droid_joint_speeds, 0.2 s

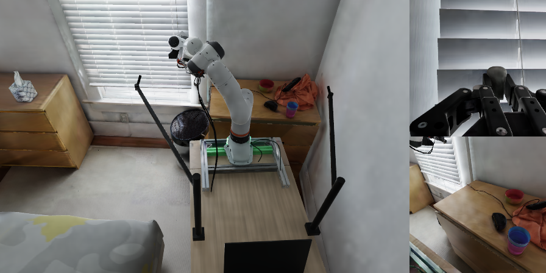R joints 74 36 -56 -97 -34 169 73, 742 379 343, 86 -3 -50, 5 100 2, 21. Camera -1206 252 1310, 71 -2 -71, -3 -100 0

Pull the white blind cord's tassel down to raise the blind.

[-0.01, 0.00, 0.00, 0.01, -0.01, 0.03, -0.01, 1.00]
